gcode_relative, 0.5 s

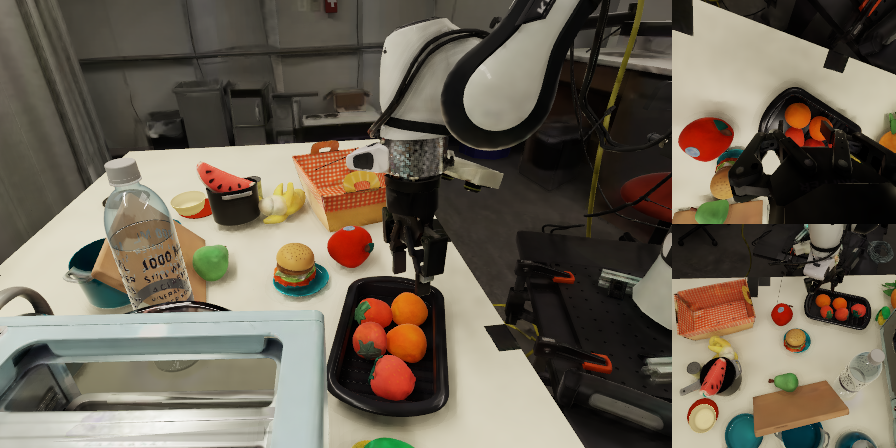R 414 91 73, -6 13 -99, -56 82 14, 66. Camera 398 568 439, 23 -84 -50, -97 -25 -2

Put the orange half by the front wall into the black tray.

G91 G1 X1.1 Y-1.1 Z28.0 A-0.2 B0.0 C0.0 S65.6
